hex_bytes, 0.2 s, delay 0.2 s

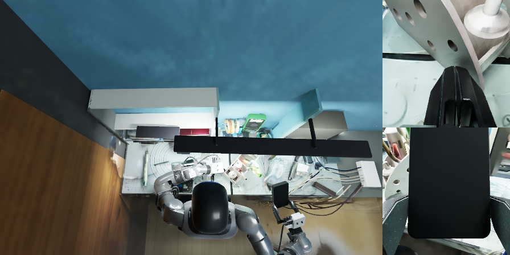R 392 951 -13, -27 23 94, 96 1 28, 71. L 155 1058 146, 84 54 5, 5 3 -100, 0. Camera 1105, -2 94 35, 100 2 0

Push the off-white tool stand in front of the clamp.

80080080080080080055D84C8DC8767DE7F7826FFF
